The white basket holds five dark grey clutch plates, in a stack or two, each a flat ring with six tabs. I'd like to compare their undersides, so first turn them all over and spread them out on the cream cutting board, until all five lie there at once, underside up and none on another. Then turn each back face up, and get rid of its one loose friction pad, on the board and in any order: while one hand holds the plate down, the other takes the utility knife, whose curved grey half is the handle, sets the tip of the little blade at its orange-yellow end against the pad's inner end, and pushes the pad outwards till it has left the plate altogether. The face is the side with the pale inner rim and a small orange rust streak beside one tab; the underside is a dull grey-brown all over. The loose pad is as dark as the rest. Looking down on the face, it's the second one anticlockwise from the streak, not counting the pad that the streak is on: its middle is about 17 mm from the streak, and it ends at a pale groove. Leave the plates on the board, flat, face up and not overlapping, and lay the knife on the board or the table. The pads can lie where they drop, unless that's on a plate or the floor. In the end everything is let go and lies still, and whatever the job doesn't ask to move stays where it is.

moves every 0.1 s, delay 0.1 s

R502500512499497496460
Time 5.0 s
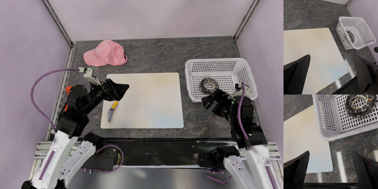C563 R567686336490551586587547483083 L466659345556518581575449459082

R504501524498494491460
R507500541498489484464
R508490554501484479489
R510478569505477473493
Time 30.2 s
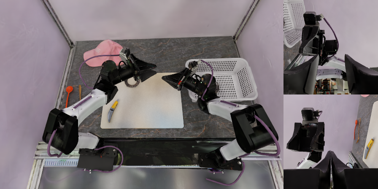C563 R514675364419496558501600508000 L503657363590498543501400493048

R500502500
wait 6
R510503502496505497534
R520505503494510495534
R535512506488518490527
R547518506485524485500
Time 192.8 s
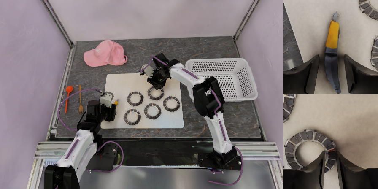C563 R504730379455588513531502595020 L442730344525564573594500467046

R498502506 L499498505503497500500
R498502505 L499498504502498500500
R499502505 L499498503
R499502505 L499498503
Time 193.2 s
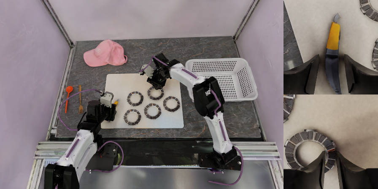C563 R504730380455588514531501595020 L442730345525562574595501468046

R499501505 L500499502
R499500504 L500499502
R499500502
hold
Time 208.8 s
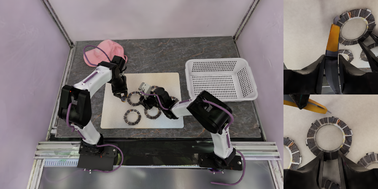C563 R481728359422541547552500585026 L460717359509599510599490511025

R504510496497500497500 L500493499
R504510496497500497500 L501492499
R504510496497500497500 L502491498500501500490
R504510496497500497500 L505492496500502500490
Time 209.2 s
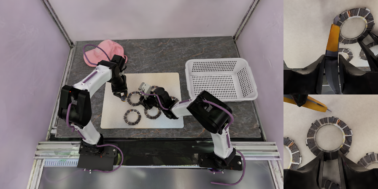C563 R481728359422541547552500585026 L460716359509599510599490512025

R504510495497500497500 L507494493500503500490
R504510496497500497500 L509496491499504500490
R504510496497500497500 L511496490499505500490
R504510496497500497500 L511496491500504500490
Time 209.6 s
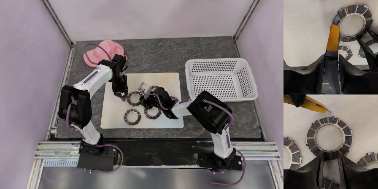C563 R481728359422541547552500585026 L461715358509599508599490510025

R504510496497500497500 L510497492500504500490
R504510496497500497500 L508498493500503500490
R504510496497500497500 L506498494
R504510496497500497500 L504499496
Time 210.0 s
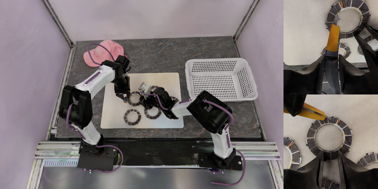C563 R481728359422541547552500585026 L464715356509599507599490506025

R504510496497500497500 L502500497
R504510496497500497500 L501501498
R504510496497500497500 L500502499
R504510496497500497500 L500503499
R504510496497500497500 L500504499
R504510496497500497500 L500504499
R504510496497500497500 L501503499
R504510496497500497500 L501503498
R504510496497500497500 L501504498
R504510496497500497500 L501503499
R504510496497500497500 L500503499
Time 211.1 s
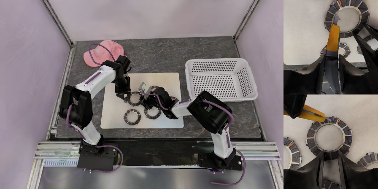C563 R481728359422541547552500585026 L465715356509599507599490506025

R504510496497500497500 L500503498
R504510496497500497500 L499503497
R504510496497500497500 L499503497
R504510496497500497500
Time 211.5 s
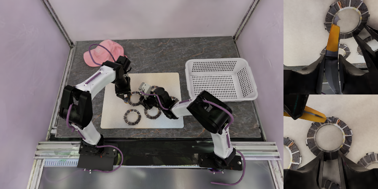C563 R481728359422541547552500585026 L465716355509599507599490506025

R504510496497500497500
R504510496497500497500
R504510496497500497500
R504510496497500497500
R504510496497500497500
R504510496497500497500 L501500500
R504510496497500497500 L501501500
R504510496497500497500 L501503500
R504510496497500497500 L501504500
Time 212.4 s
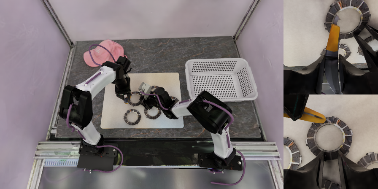C563 R481728359422541547552500585026 L465716355509599507599490506025

R504510496497500497500 L501505500
R504510496497500497500 L501505501
R504510496497500497500 L501505501
R504510496497500497500 L501503501
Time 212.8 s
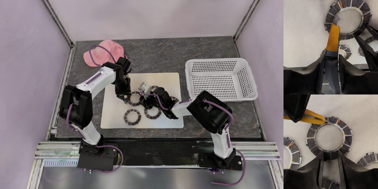C563 R481728359422541547552500585026 L465717355509599508599490506025

R504510496497500497500 L501503501
R504510496497500497500 L501502500
R504510496497500497500 L501502500
R504510496497500497500 L500502500
R504510496497500497500 L500502500
R504510496497500497500 L500502500
R504510496497500497500 L500502500
R504510496497500497500 L500502500
R504510496497500497500
R504510496497500497500
R504510496497500497500
R504510496497500497500
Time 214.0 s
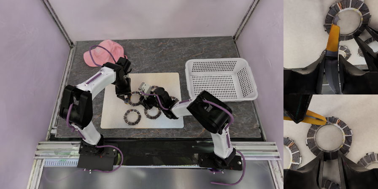C563 R481728359422541547552500585026 L465718355510599508599490506025

R504510496497500497500
R504510496497500497500
R504510496497500497500
R504510496497500497500
R504510496497500497500 L498500501
R504510496497500497500 L497500502
R504510496497500497500 L495500504501498500490
R504510496497500497500 L494500504
R504510496497500497500 L492500506501497500490
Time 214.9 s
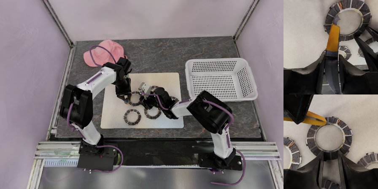C563 R481728359422541547552500585026 L465718355509599508599490506025

R504510496497500497500 L490500507501496500490
R504510496497500497500 L489500508501496500490
R504510496497500497500 L487500508501495500490
R504510496497500497500 L487501509502495501490
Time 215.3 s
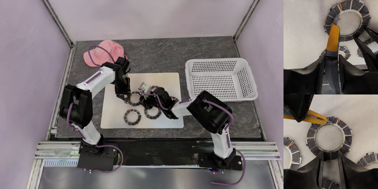C563 R481728359422541547552500585026 L464718356512599507599488508025

R504510496497500497500 L486501509502496502490
R504510496497500497500 L487501509503496503490
R504510496497500497500 L487501508503497504490
R504510496497500497500 L487501508503497504490
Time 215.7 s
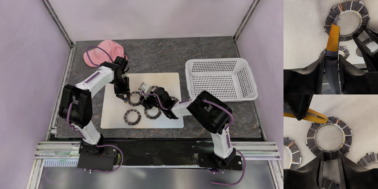C563 R481728359422541547552500585026 L464718356514599507599486510025

R504510496497500497500 L487501508503497504490
R504510496497500497500 L490501505502498503490
R504510496497500497500 L492501503
R504510496497500497500 L494501502
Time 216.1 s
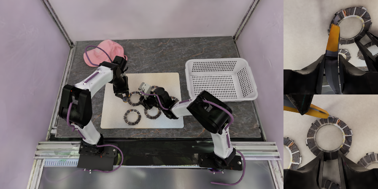C563 R481728359422541547552500585026 L462718358511599509599488511025

R504510496497500497500 L496500500
R504510496497500497500
R504510496497500497500
R504510496497500497500
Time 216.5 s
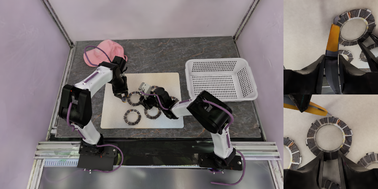C563 R481728359422541547552500585026 L461718358509599509599490512025

R504510496497500497500 L501498501
R504510496497500497500
R504510496497500497500
R504510496497500497500
R504510496497500497500
R504510496497500497500
R504510496497500497500
R504510496497500497500
R504510496497500497500 L500498500
R504510496497500497500 L500497500
R504510496497500497500 L500496500
R504510496497500497500 L500493500
R504510496497500497500 L500491500
R504510496497500497500 L501489499
R504510496497500497500 L502487498501498499490
R504510496497500497500 L504487497502497499490
R504510496497500497500 L506487496503495498490
R504510496497500497500 L509490494504494498490
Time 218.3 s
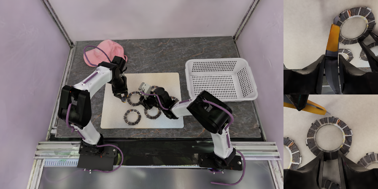C563 R481728359422541547552500585026 L460717358510599510599489512025

R504510496497500497500 L510494491504493497490
R504510496497500497500 L511499489503493497490
R504510496497500497500 L512502489503493497490
R504510496497500497500 L512502492504492497490
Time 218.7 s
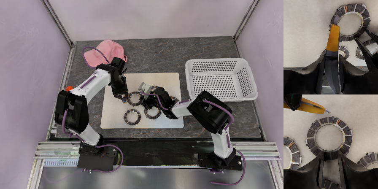C563 R481728359422541547552500585026 L462715356511598514598486517025

R504510496497500497500 L512502493505492497490
R504510496497500497500 L512501494505492497490
R504510496497500497500 L512500496505492497490
R504510496497500497500 L510501498505493497490
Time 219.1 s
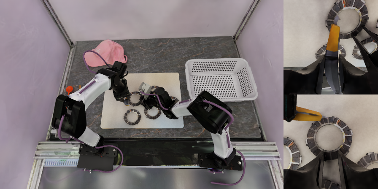C563 R481728359422541547552500585026 L464715353512598518596484522025

R504510496497500497500 L509502499504493497490
R504510496497500497500 L506503500503495498490
R504510496497500497500 L505503501503496498490
R504510496497500497500 L504504502502498499490
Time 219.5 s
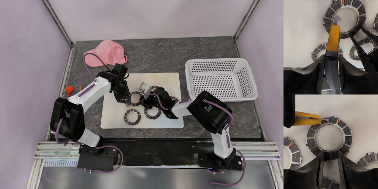C563 R481728359422541547552500585026 L466716352513597521595481526025

R504510496497500497500 L503504502
R504510496497500497500 L503503502
R504510496497500497500 L503503502
R504510496497500497500 L503503501
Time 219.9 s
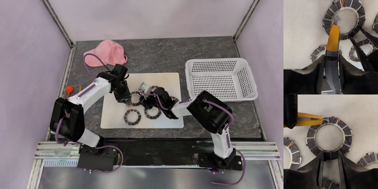C563 R481728359422541547552500585026 L466716352514597522594481527025

R504510496497500497500 L503503500
R504510496497500497500 L503503500
R504510496497500497500 L503503500
R504510496497500497500 L502503500
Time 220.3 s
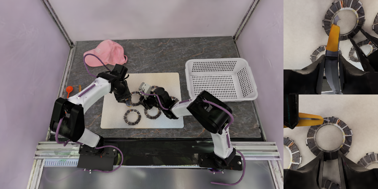C563 R481728359422541547552500585026 L466717352514596523594480527025

R504510496497500497500 L501502501
R504510496497500497500
R504510496497500497500
R504510496497500497500
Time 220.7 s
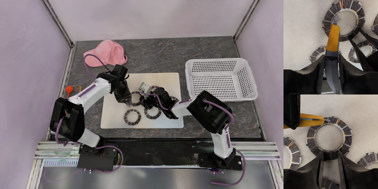C563 R481728359422541547552500585026 L466717353514596523594480527025

R504510496497500497500
R504510496497500497500
R504510496497500497500
R504510496497500497500
R504510496497500497500 L500501499
R504510496497500497500 L501502500
R504510496497500497500 L501503500
R504510496497500497500 L501504500
R504510496497500497500 L501505500
R504510496497500497500 L500506500
R504510496497500497500 L500507500
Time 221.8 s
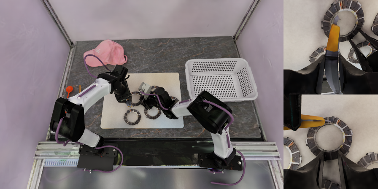C563 R481728359422541547552500585026 L466718353514596524594480527025

R504510496497500497500 L500507500
R504510496497500497500 L500507500
R504510496497500497500 L500506501
R504510496497500497500 L500505501
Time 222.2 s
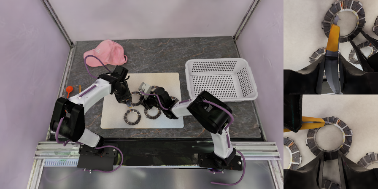C563 R481728359422541547552500585026 L466719352514596524594480527025

R504510496497500497500 L500504501
R504510496497500497500 L500503500
R504510496497500497500 L500503500
R504510496497500497500 L500503500
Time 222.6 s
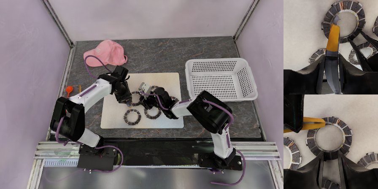C563 R481728359422541547552500585026 L467719353514596524594480527025

R504510496497500497500 L500502500
R504510496497500497500
R504510496497500497500
R504510496497500497500
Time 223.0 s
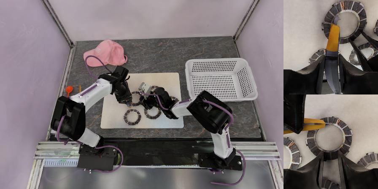C563 R481728359422541547552500585026 L467720353514596523594480528025

R504510496497500497500
R504510496497500497500
R504510496497500497500
R504510496497500497500
R504510496497500497500 L498500501501499500490
R504510496497500497500 L497500502
R504510496497500497500 L495500504501497500490
R504510496497500497500 L494500505501497499490
R504510496497500497500 L493500506501496499490
R504510496497500497500 L492501507501496499490
R504510496497500497500 L492501506502496500490
R504510496497500497500 L493501505502497501490
R504510496497500497500 L493501505502497501490
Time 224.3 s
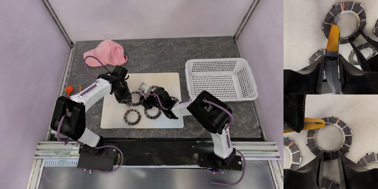C563 R481728359422541547552500585026 L466720353515596523593479529025

R504510496497500497500 L493501505502497501490
R504510496497500497500 L493501505502497501490
R504510496497500497500 L493500505502497501490
R504510496497500497500 L494500505502498502490
R504510496497500497500 L494500505502498502490
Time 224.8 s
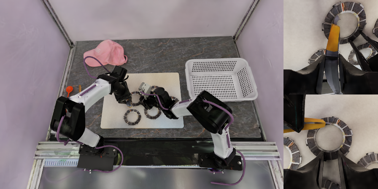C563 R481728359422541547552500585026 L466720353516596523593478529025

R504510496497500497500 L494500505502498502490
R504510496497500497500 L494500505502498502490
R504510496497500497500 L495500505501498503490
R504510496497500497500 L495500504501499503490
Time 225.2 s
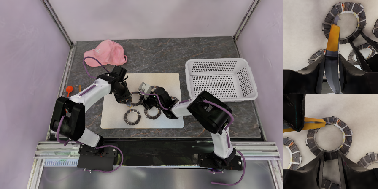C563 R481728359422541547552500585026 L466720353516596523593477530025

R504510496497500497500 L495500504501499503490
R504510496497500497500 L496500504501499503490
R504510496497500497500 L496500504501499503490
R504510496497500497500 L496500503501499503490
R504510496497500497500 L496500503
R504510496497500497500 L496500503
R504510496497500497500 L496500503
R504510496497500497500 L496500503
R504510496497500497500 L497500503
R504510496497500497500 L509498496498503496490
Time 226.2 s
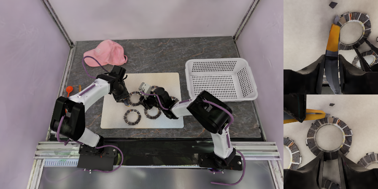C563 R481728359422541547552500585026 L459721357503596528593487535025

R504510496497500497500 L523495490496506489490
R504510496497500497500 L525495488496507488490
R504510496497500497500 L524495489496506488490
R504510496497500497500 L523495490496506488490
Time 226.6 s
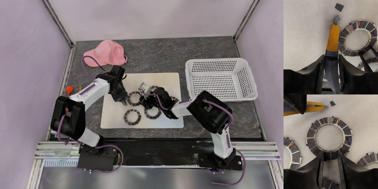C563 R481728359422541547552500585026 L458721357502596528593488535025

R504510496497500497500 L520495491496505489490
R504510496497500497500 L516495493496504490490
R504510496497500497500 L513496494497503492490
R504510496497500497500 L509497495498502494490
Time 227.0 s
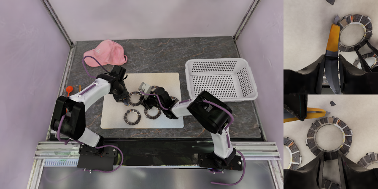C563 R481728359422541547552500585026 L462721356508596527593483533025

R504510496497500497500 L505498496498501496490
R504510496497500497500 L503499497
R504510496497500497500 L501499498
R504510496497500497500
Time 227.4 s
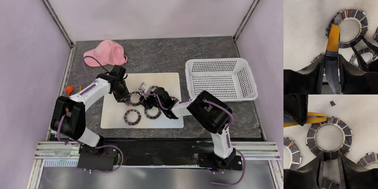C563 R481728359422541547552500585026 L464720355513596525593479532025

R504510496497500497500
R504510496497500497500 L498500499
R504510496497500497500
R504510496497500497500
R504510496497500497500
R501503498500499500500 L499497500
R498495501502499502500 L500495500
R494485505505499506500 L500488501
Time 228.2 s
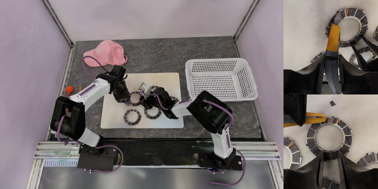C563 R481728359422541547552500585026 L464720354513596524593479532025

R490474508509499510500 L501482502
R487467511511499512500 L500477502
R485462513513499514500 L500476501
R485462513513499514500 L499480498
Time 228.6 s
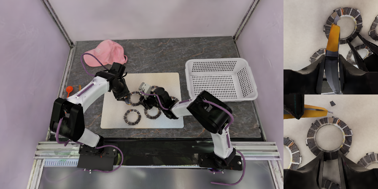C563 R481728359422541547552500585026 L464714355514596525593479531025

R485462513513499514500 L498484497
R486462513513499513500 L498491497
R485462512513499513500 L498496497
R486462512512499513500
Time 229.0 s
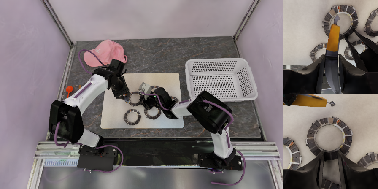C563 R481728359422540548552500585026 L464710355514596525593479531025

R486462513512499513500
R486463512512499513500
R486463512512499513500
R487463513512500512500 L500499502
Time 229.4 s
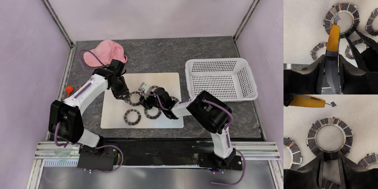C563 R480728358421539547551500586026 L464710354513596524593480532025

R488463513512500512500 L500499502
R489464514512501511500
R490467513511501510500
R492471511509501509500
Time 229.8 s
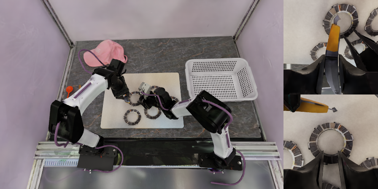C563 R479725359419534547550499587026 L464709355513596524593479532025

R494475510508501507500
R495480508506501506500
R497485506504501504500
R498489504503501503500
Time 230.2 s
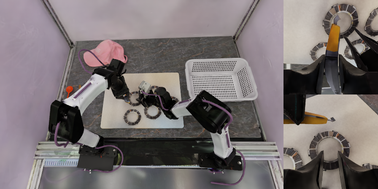C563 R478721361417528549550497586026 L464709355513596524593479532025

R499493503
R500495502
R500497502
R500497502
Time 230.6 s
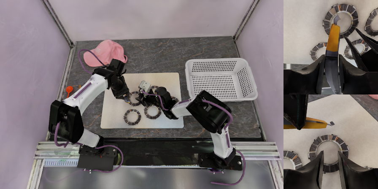C563 R477720361417526549550497586026 L464709355513596524593479532025

R500498501
R500498501
R500498501
R500498501
R500498501
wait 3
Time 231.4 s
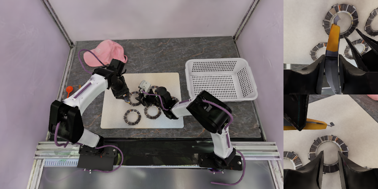C563 R477719361417525550550497586026 L464709355513596524593479532025

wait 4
R500501489499499499500 L500501491499502500490
R500500480498499498500 L500501482499504500490
R501500468497499498500 L499501467498506500490
R502504455496498497500 L496501454498508500490
R504512446494499496500 L493504441496509501490
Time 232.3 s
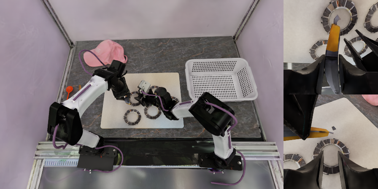C563 R476715358416523550550496586026 L465708351515596525593478528025

R505515443494499495500 L493505436495510501490
R505515448495500496500 L494508440495510501490
R505513453496500497500 L495511447496510501490
R504515465497500498500 L496514461497507501490
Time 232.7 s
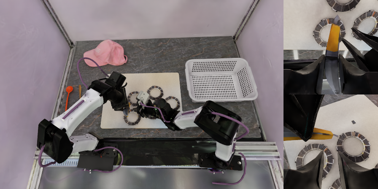C563 R475714341415526545546498589026 L465707335518595524596478517025

R503517473498500499500 L497516471498506500490
R503519483498500499500 L496519481497503500490
R503522489 L495520487497502501490
R505527493498500497500 L495519491497500501490
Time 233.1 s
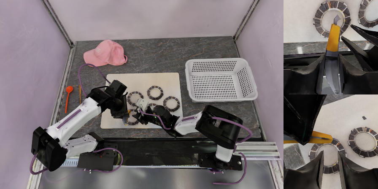C563 R474715333414526544545499589026 L465710326519596521597479511025

R506534493497500495500 L495518493497500501490
R507534492496500494500 L496514494
R507528492497500495500 L497511496
R506522493498500496500 L498509497
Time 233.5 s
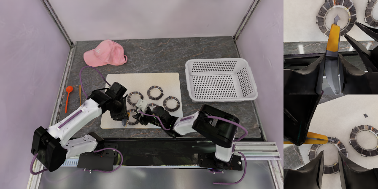C563 R474718334415528544546499589026 L464712325518596520597480511025

R506521493498500496500 L498509497
R506521493498499496500 L497509497
R506521493498499496500 L497509497
R506520493498499497500 L497507497
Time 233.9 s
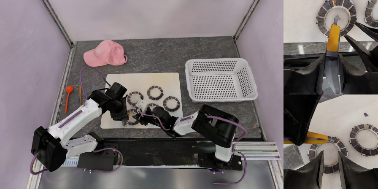C563 R474719333415528544546499589026 L464713325518596520597480511025

R504514494 L499503498
R501504497
R499497500
R499496501
